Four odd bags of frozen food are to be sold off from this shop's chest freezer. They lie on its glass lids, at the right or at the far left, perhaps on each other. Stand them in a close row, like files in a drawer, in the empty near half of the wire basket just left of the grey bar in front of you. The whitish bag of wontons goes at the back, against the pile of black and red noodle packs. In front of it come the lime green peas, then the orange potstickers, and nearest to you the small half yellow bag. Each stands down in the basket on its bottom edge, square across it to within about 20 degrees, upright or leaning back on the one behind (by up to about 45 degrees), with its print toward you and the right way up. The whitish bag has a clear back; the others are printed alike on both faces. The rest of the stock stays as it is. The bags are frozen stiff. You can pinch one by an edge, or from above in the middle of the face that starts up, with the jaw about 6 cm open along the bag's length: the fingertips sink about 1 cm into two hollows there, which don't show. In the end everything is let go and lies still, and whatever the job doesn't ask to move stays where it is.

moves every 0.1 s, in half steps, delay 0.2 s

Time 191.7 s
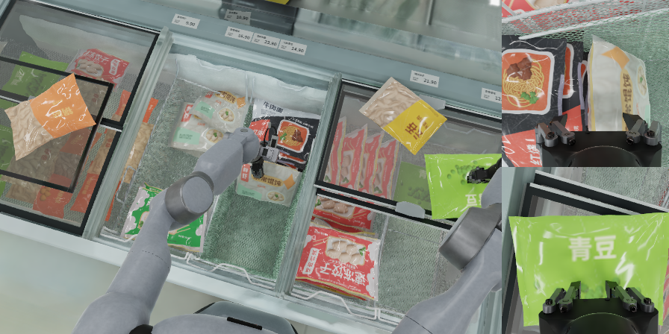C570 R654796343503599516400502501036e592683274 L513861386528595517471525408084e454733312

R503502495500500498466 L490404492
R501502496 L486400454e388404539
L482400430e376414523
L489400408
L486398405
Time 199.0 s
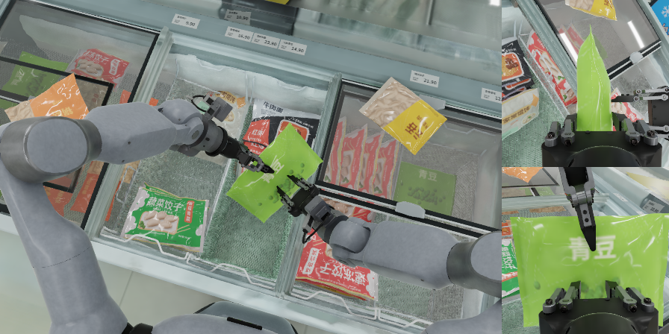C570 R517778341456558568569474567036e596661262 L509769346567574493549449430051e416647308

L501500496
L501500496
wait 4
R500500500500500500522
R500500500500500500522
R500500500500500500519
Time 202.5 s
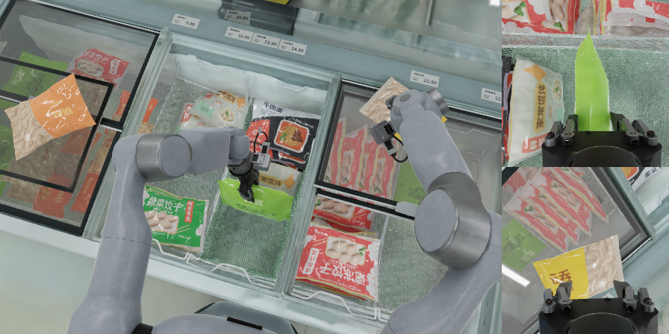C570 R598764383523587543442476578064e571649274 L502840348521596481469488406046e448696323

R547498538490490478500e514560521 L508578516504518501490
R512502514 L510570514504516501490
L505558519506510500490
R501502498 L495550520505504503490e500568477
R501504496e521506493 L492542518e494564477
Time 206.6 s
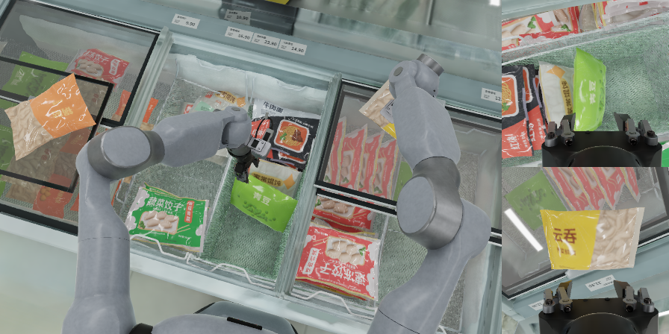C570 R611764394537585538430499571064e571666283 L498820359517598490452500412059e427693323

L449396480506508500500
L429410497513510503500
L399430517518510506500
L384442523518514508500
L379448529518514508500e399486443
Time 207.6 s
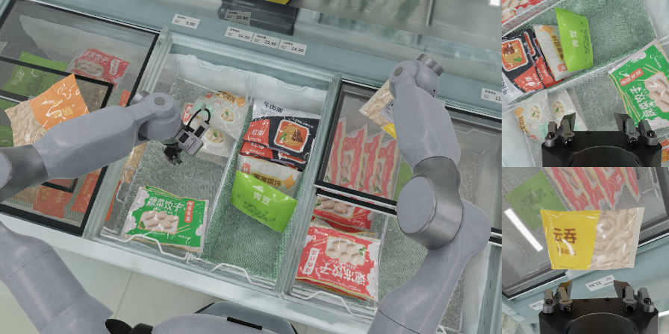C570 R611764394537585538430499571064e571666283 L452780362507599513436515425059e381672301

L382450530517512510500e423546423
L387450533518512508500
L385462534519512510500
L378476533519510512500
L374492530516510514500
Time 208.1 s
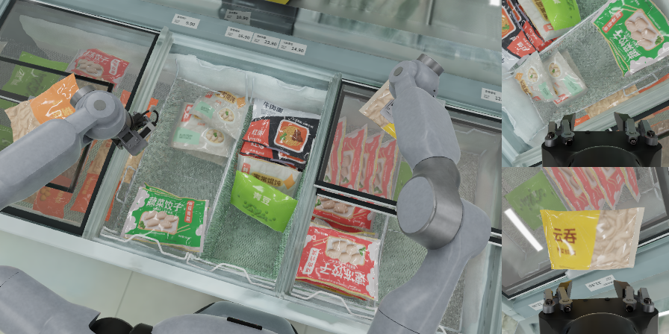C570 R611764394537585538430499571064e571666283 L421767371500596529425519437059e362679282

L372498533516510513500
L371500535516510513500e473556441
L366504534516508514500
L368502534516508514500
L367504530516510513500
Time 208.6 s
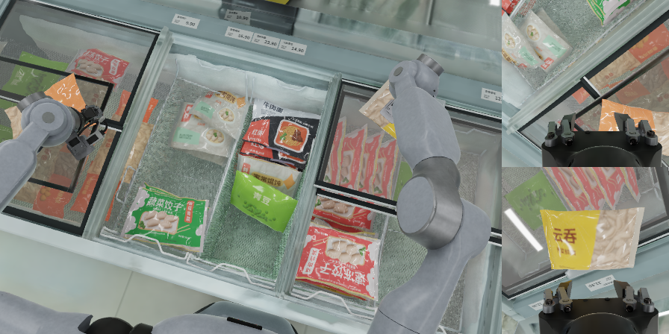C570 R611764394537585538430499571064e571666283 L388765380492589545416518449059e353691266

L365502530516510513500
L363504529516508514500
L385504525513506511500
L403508516508504508500e498488490
L444508508503502505500e500484498
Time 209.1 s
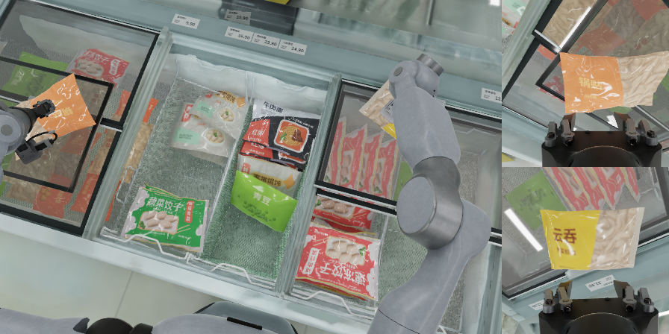C570 R611764394537585538430499571064e571666283 L356764390486579560409514461059e350698255

L477506500
hold
hold
hold
L499522511505500505500
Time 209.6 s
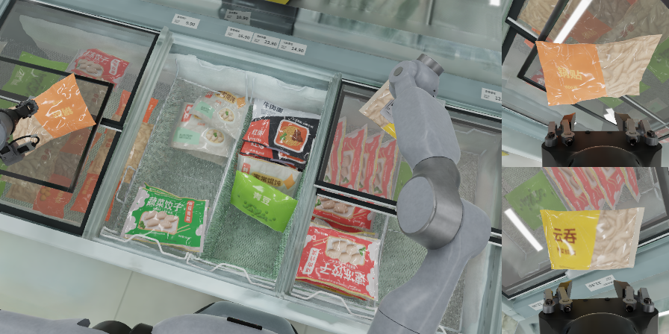C570 R611764394537585538430499571064e571666283 L346765391485576563408512463059e350696255

L495542522512498507500
L495574522515498509500
L492586527517498510500
L492590518513498509500
L493582512508498506500
L493564504
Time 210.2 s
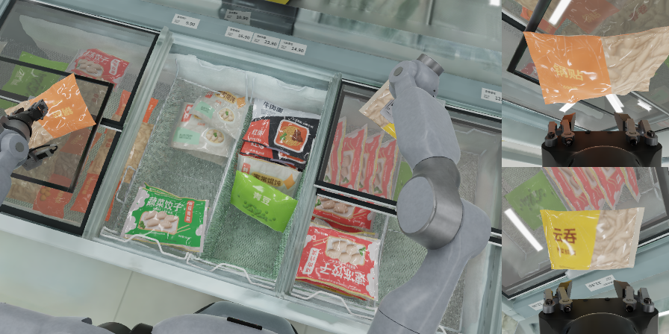C570 R611764394537585538430499571064e571666283 L346777399479564574408513463059e351694260

L496548499
L495530497
L497524497
L495514497500500502460
L497508497500500502460
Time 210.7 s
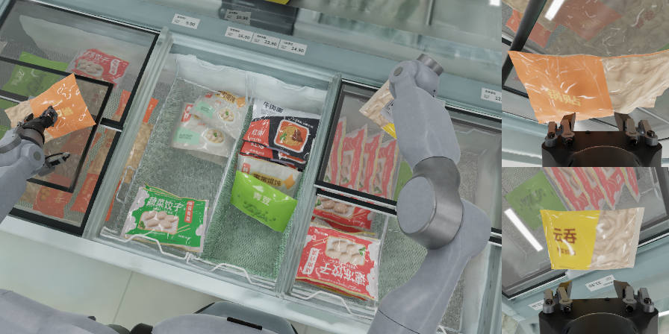C570 R611764394537585538430499571064e571666283 L346789401478562575408512463059e354693269

L499504496498500500460
L503506497498502499465
L503506497498502500466
L503504497500500500466
L503504497
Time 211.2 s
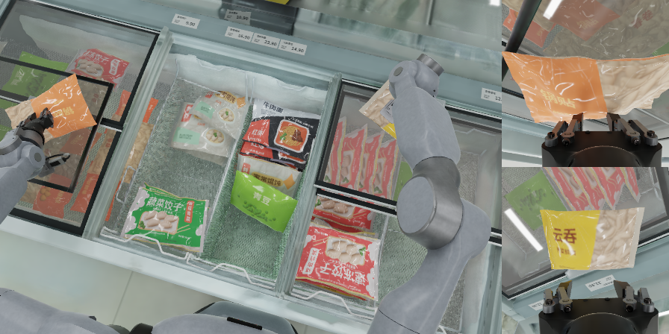C570 R611764394537585538430499571064e571666283 L345789401477561576408511463035e354693269

L503506497
L503504497
L503504497
L501504498
L501504498
L501504498
L501504498
L501504498
L501504498
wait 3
L505492497
L507480496
L512456497
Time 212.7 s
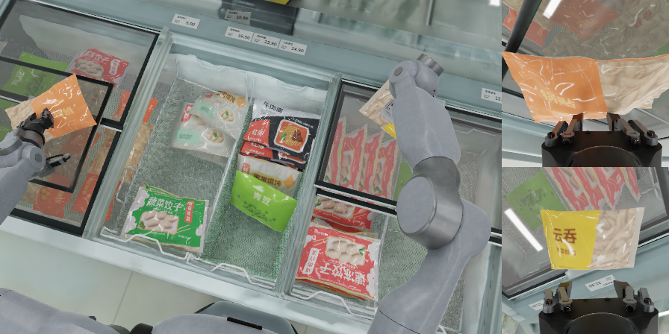C570 R611764394537585538430499571064e571666283 L345789401477561576408511463035e354693269

L511434501
L513402511508498498490
L516384514508498498490
L535386510509496487490
L555394505510492475490
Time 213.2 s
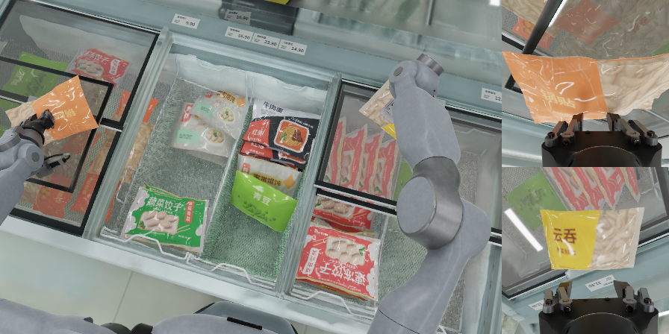C570 R611764394537585538430499571064e571666283 L350781397478565573407510463035e351694261

L585422495509488454490
L607438491511486439490
L613448490510484435490
L609450491510482434490e497490480
L606446496510478434490e497484486
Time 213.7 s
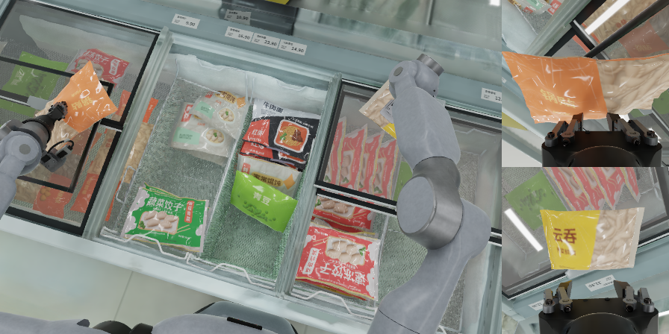C570 R611764394537585538430499571064e571666283 L372767392497568573422544456035e349697252

L596448496507476436490
L594446497506476434490
L591442500506474434490
L585444503504472435490
L582446504503470437490
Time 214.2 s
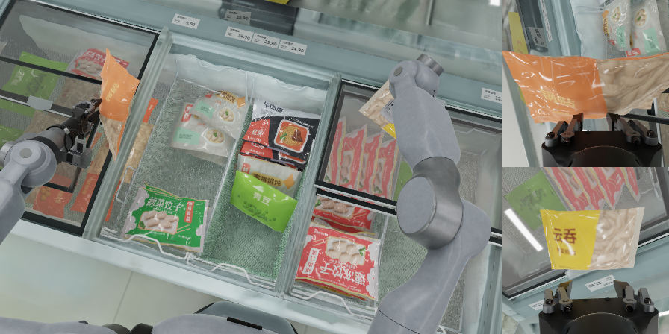C570 R611764394537585538430499571064e571666283 L402758388523559577473580446035e349696250

L574448508499468438490
L574450508495470439490e505488528
L570468509493468440490e508486539
L570486509490466443490
L571520505482466447490
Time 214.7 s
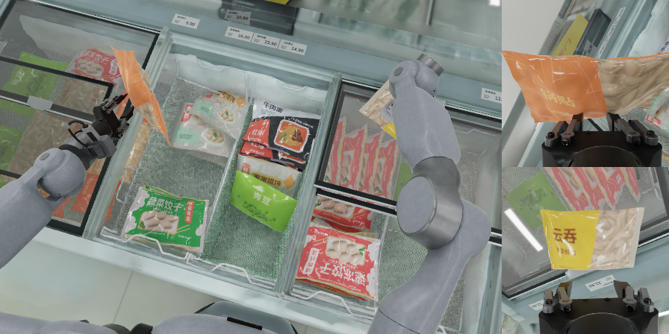C570 R611764394537585538430499571064e571666283 L423750388531546583539573444035e350695254

L573538504478468448490
L578552497473470451490
L581554496470470456490
L594556486467472461490
L597556484466474465490
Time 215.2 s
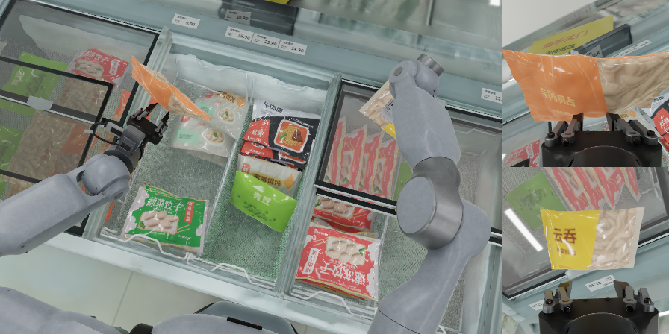C570 R611764394537585538430499571064e571666283 L443762386528551581583529453035e356694272

L595548478468478471490e549538572
L592548470467480475490e549548562
L591548458466482480490
L589546453467484486490
L579546447466484490490
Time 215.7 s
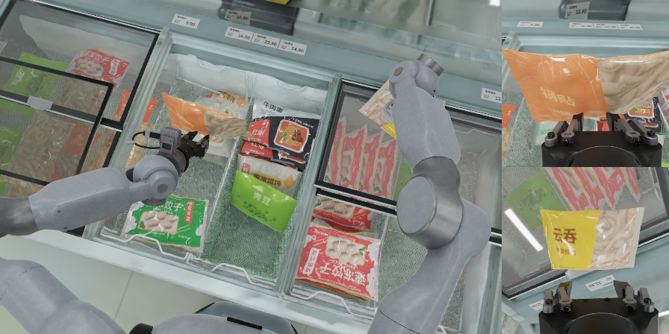C570 R611764394537585538430499571064e571666283 L468782374527571565595490471035e368701292

L570548441466486494490e552544541
L551548431467488498490e547548529
L544548421465488501490
L533540434470488504490
L528532449476490504471
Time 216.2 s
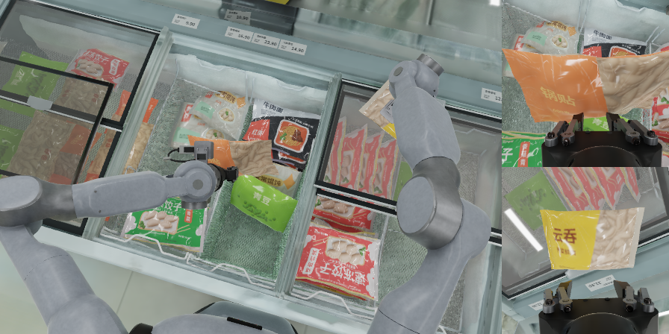C570 R611764394537585538430499571064e571666283 L484799352523589539597479490032e382711304

L512516481488494503491
L504498507e501512498
L500500500500500500500
L500500500
L500496508
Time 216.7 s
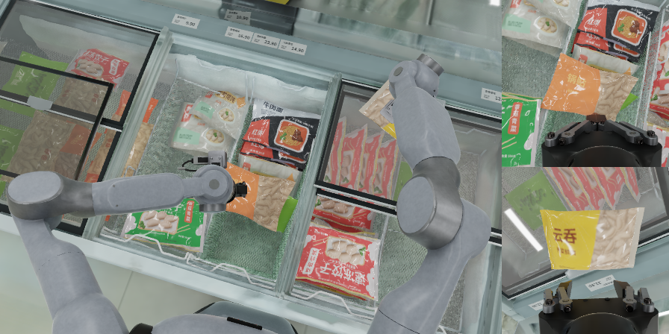C570 R611764394537585538430499571064e571666283 L489806341519595526598481497000e389716308

L500492515
L500492515
L505516521505504503540
L509540529508510508540
L513572526507516513540
L513588528508520515536
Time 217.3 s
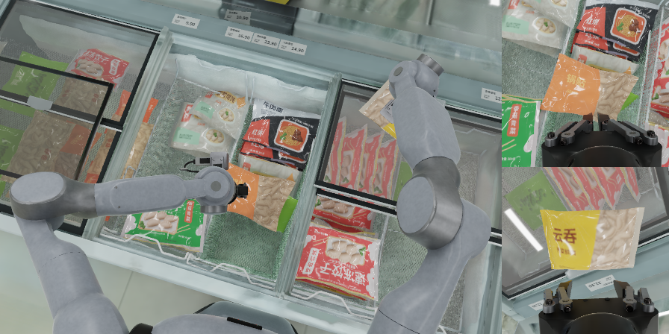C570 R611764394537585538430499571064e571666283 L490808342518595527598483494018e391718308

L510594531508520516523
L510592532508518516512e550554502
L511592534510518514500e551558497
L514594531509518512500
L508584531507516513500
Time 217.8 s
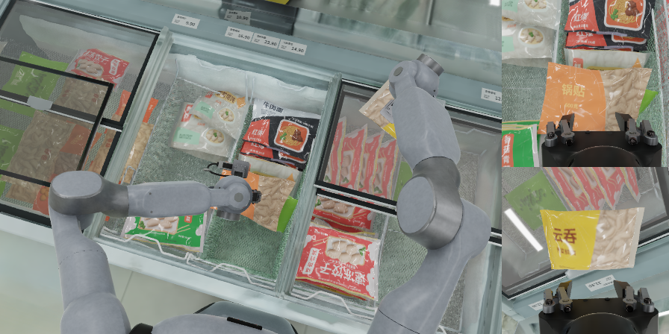C570 R611764394537585538430499571064e571666283 L494830348511594532597497474063e404727311

L503576528505512513500
L497556530504504507500e531534490
L498542523e517530487
L497526519
L500514516
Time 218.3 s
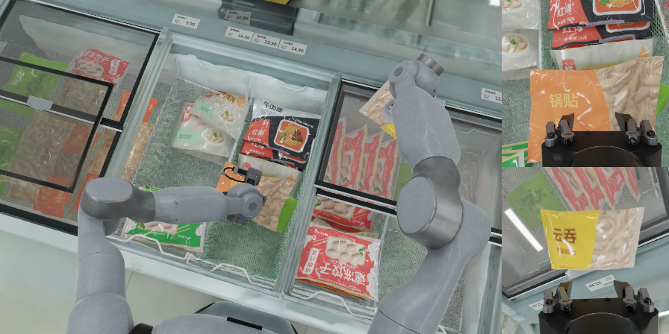C570 R611764394537585538430499571064e571666283 L497849353507593535593507463063e415736311

L500506515502500500460
L499500511502500501460
L498498509500500502460
L494498510500500500465
L494498510500500500465
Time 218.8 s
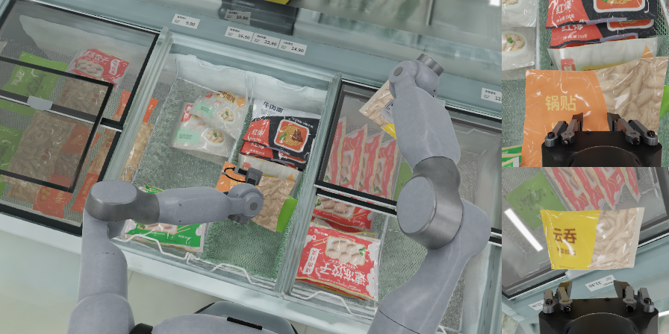C570 R611764394537585538430499571064e571666283 L498852354507593536593507464035e416738310

L494498510500498500465
L496498509
L496498507
L496498507
L496498507
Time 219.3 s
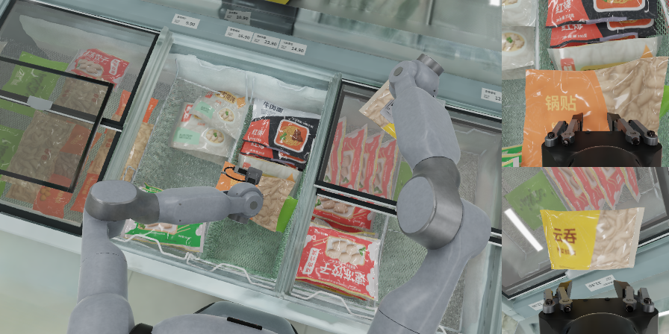C570 R611764394537585538430499571064e571666283 L498852354507593535593506463035e416738310

L496498507
L495498505
L497498505
L497500505
L497500505
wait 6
L500492502
L502484501
L512468497
Re519506493 L528454487
Re521508493 L528436489500504494490
R494502501 L521426493499504490490
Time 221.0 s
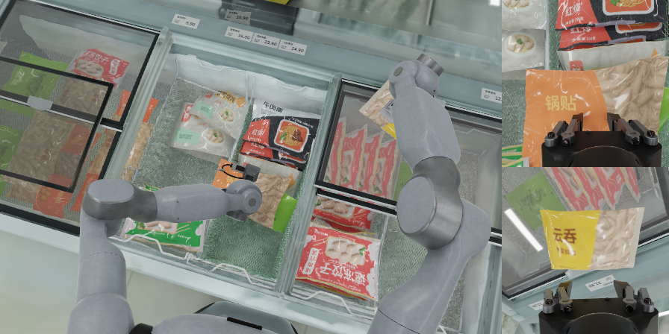C570 R611764394537585538430500571064e572665282 L495849356505593536593509465035e414736310

R473494484501486510526 L515410494499502482490
R450488465501472520526 L512396497500502477490e426474484
R432480443501462529518 L510388498501502473490e417474476
R407480433501454535505e585458412 L511386495500502469490
R399478429504450538500e588476409 L509388494501502471490
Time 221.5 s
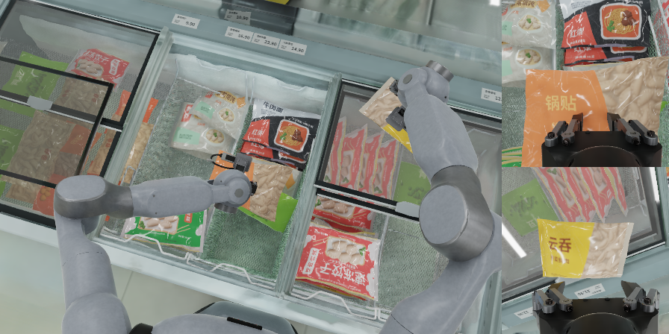C570 R604763390522588543421490561088e579660275 L494829357515592537594498466035e402729309

R392474433508450539500 L510382499503502470490
R395472430511450536500 L524382498501502471490
R396470432514450538500 L531384498499502471490e456482474
R400472433516452537500 L545382499500504469490e470490479
R401470436520454536500 L549386498500502469490
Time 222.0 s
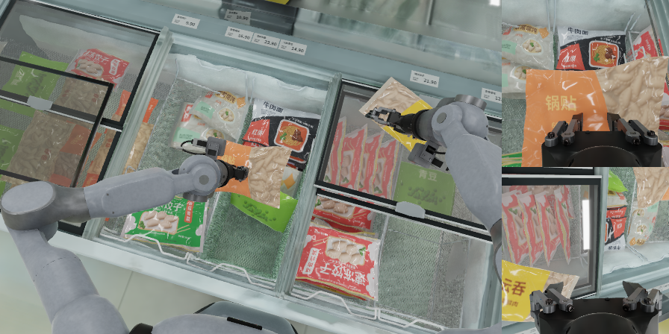C570 R578758371470584546412458520090e598655255 L493802359535586538592477468035e384720302

R403472434522456538500 L552390495499502471490
R405472435524458537500e528532479 L553386499499504471490
R423478447522464529500e513522495 L546400501500504475490
R441488455518472520500 L539418498501502481490
R472494478511486510500 L529452491501504487490
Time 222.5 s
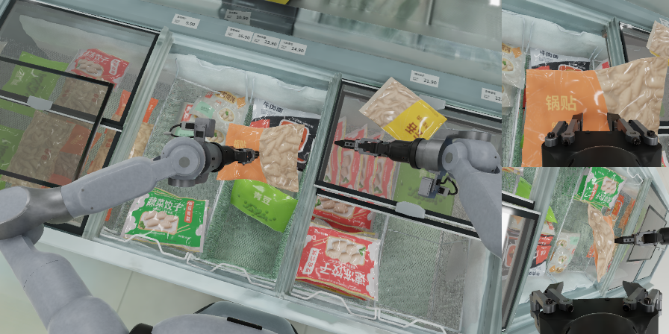C570 R552750353427557537433429476090e608663246 L501776361554576537584455469035e378716299

R493496498504496501500 L522474488500504494490
R500492506 L514490488
R500492506 L518490489
R500492506 L520490489
R501494506 L517488487
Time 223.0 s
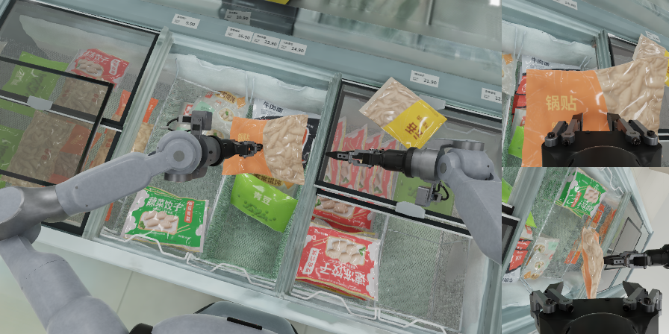C570 R546750348419549533441426468090e609666246 L503769362558573537582451469035e377715299

R503498503 L512490491
L507494496
L503498497
hold
hold
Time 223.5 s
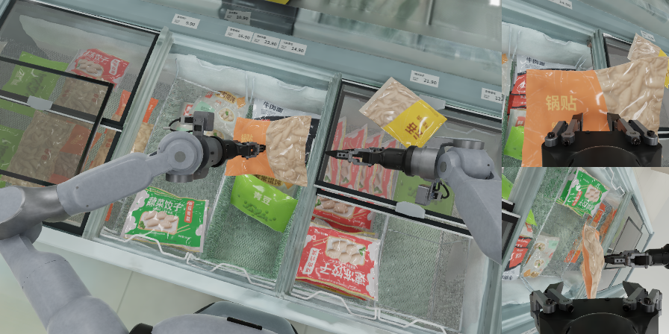C570 R546749349420550533441427466090e609667246 L505768361559572536580450468035e378715299

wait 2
R480510511
R460520522
R439528530500496502500
R433532536
R432536534
R435534529
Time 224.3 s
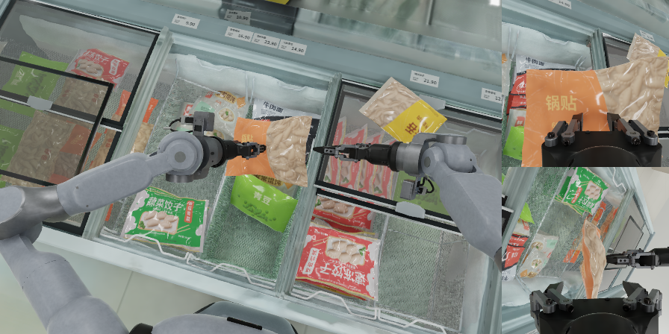C570 R538754354419549533441427466090e607669252 L505768360559572536580450468035e378715299

R440534524
R442532523
R451528519
R460522514
R480510509502500500460
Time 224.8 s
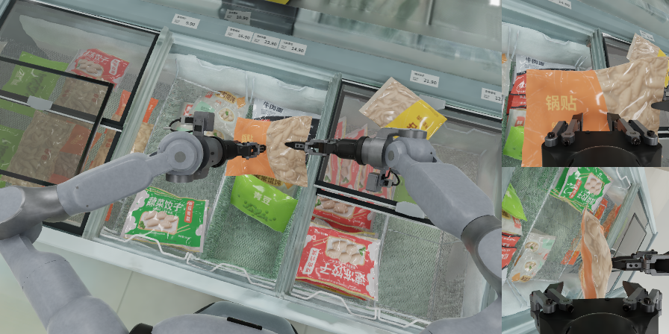C570 R522763361419549532441427466090e600673263 L505768360559572536580450468035e378715299

R493502504502500500460
R498498500500500500460
R498498500500500500460
R500502502500500500460
R500502502500500500460
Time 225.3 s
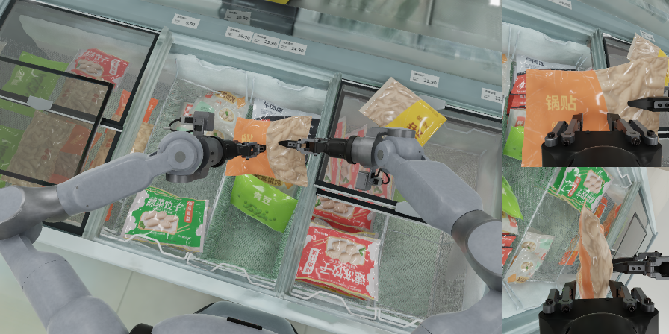C570 R519764362419549532442427465050e598675266 L505768361559572536580450468035e378715299

R502502500500500500460
R502502500
hold
hold
hold
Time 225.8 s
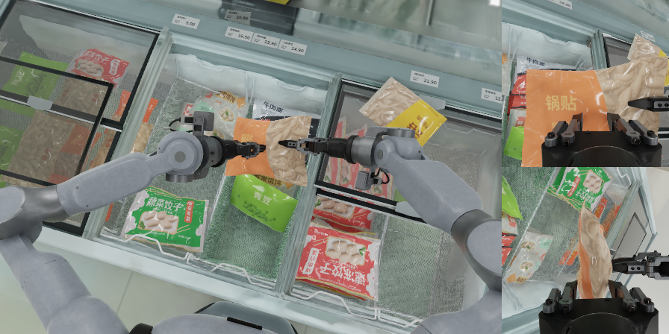C570 R518764362419549532442427465048e598675266 L505768361559572536580450468035e378715299

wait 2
L502500500500500500519
L502500500500500500519
L502500500500500500516
R492488502 L495506503500498502505
R490484502 L493508504
R493488504 L494506501
R494492501 L496506501
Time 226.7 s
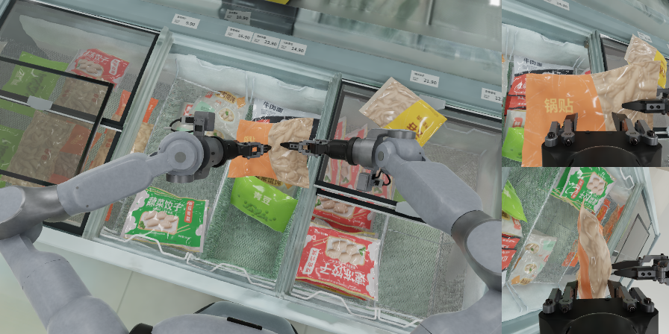C570 R520766362420550532441427466046e598675266 L506767360560571536580449467053e378715299

R496496501 L496504499
L494500500
R498498499503498497490 L483486490503498497500
R497498497507496494490 L477474481507498494500
R494498491515488486490 L467462475513508493537
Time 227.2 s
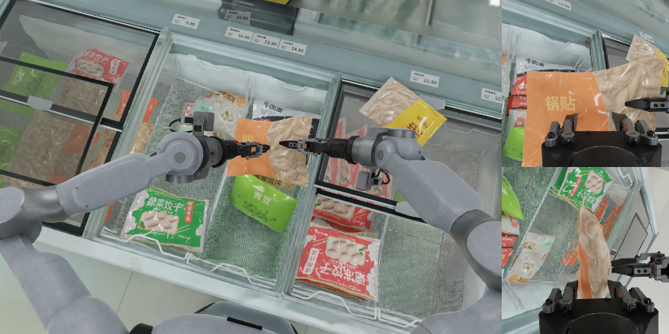C570 R519765362419549533441427465046e598675266 L504767360560571537580450468053e376714298

R493498487524482480490 L462454473517518494537
R490496486528480479490 L450452475518532499525
R492498484529478476490 L450448475521546501508
R489498482530474474490 L448452489527548499500
R489494482532470473490 L450462492529548499500
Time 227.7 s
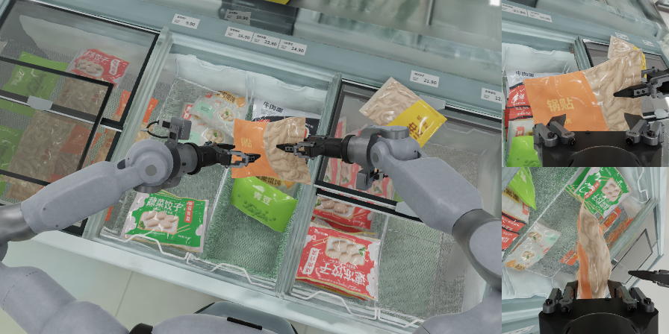C570 R517764360423555532438445444046e597670266 L495757353570564533569452446088e365708286

R489494482532470473490 L458476498531546498500
R489494482532470473490 L464482511534544497500
R489496482530468474490 L464486513536544497500
R490496484530468474490 L462488514536546495500
R493496487527472477490 L468502521534548495500
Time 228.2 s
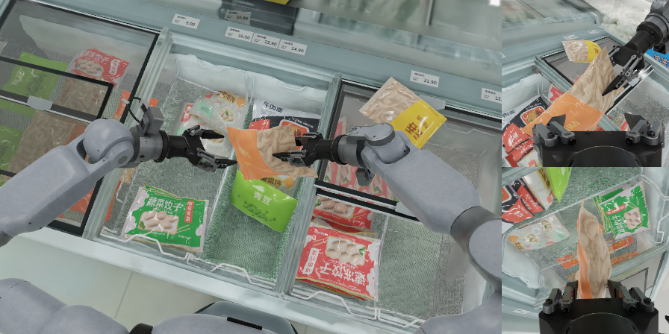C570 R514762355429564529449480416046e594661265 L486748351582555515534475409088e359703278

R493494487524474480490 L476518529534548497500
R495496489520476482490 L490528534532548498500
R496498491519480485490 L498532540530546496500
R500500498510490491490 L523536535516532500500
R502502500 L544538528507520502500
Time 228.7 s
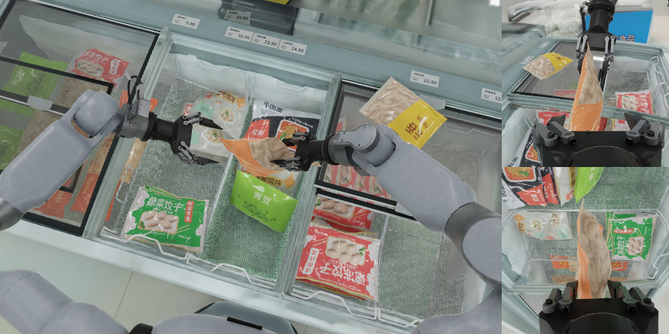C570 R511760352434571526471508405046e589654265 L481751354586550491486506401088e364706286

R505504503 L562536507502512501500
R505502505 L563540496e535536524
R507502502 L561540487e529538515
R505502503 L563536482
R505502503 L554528486
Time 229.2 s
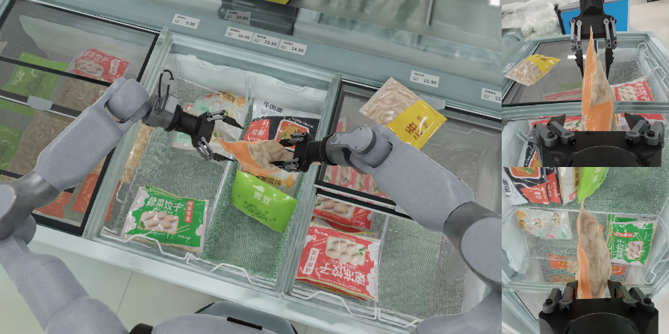C570 R510760351435572526474511404046e588653265 L493762358583552483473512404088e376714298

L544526487
L523516492500502500460
L507508494500502500460
L500502500500500500460
L500500502500498500460
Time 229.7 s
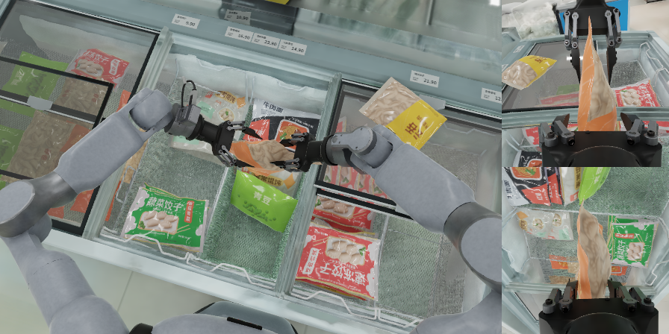C570 R511760352435572526473511404046e588653265 L503768355584552482472512405068e381718301

L500500500500498500460
L500502500500500500460
L499500502500500500460
hold
hold
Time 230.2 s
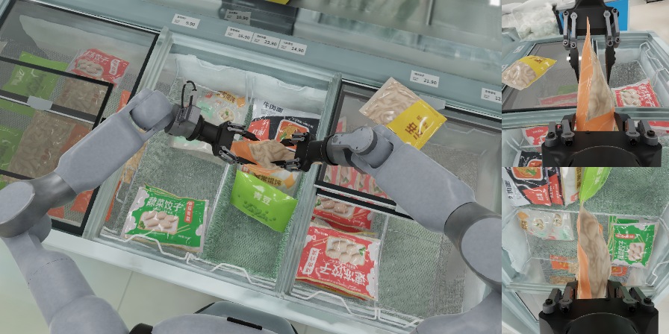C570 R511760352436572526474511404046e588653265 L504768355584552482472512405058e381718301

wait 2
R498500500500500500532
R498500500500500500532
R500500500500500500527
R501504498500500498510 L505494497
R501504498 L505494497
R502504500 L505494497
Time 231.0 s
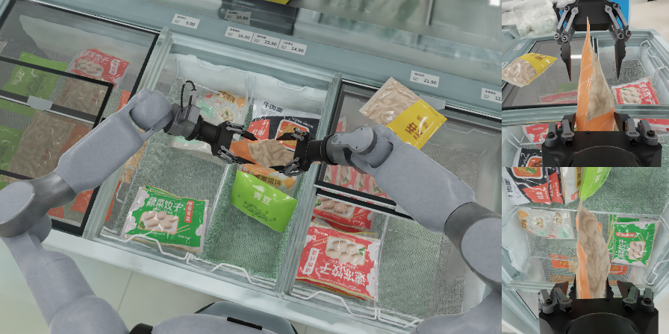C570 R511760352435571527473511404076e588653265 L503769356583552483473511404058e381718301

R502504500 L503496497
L502496500
R506500499
R507496496
R522476490 L497504495499498502490
